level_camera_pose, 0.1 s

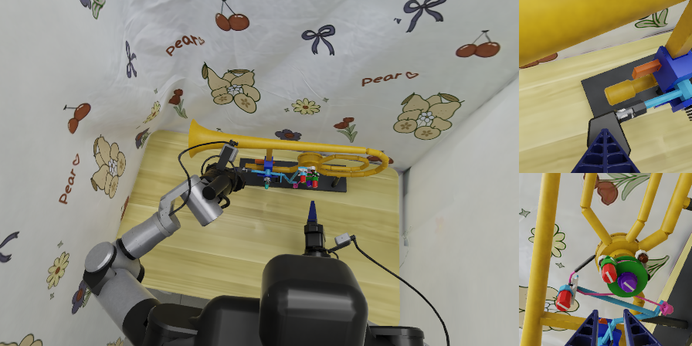R 184 1085 383, 10 3 99, 26 96 -6, 22. L -62 1068 495, 30 69 66, 91 0 -41, 0. Camera 1292, 1 91 41, 100 -1 0
R546771346510503599526596494022 L485767374530569566591500459000

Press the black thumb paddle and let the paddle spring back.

R546771346510503599526596494021 L485768374530569566591500459000
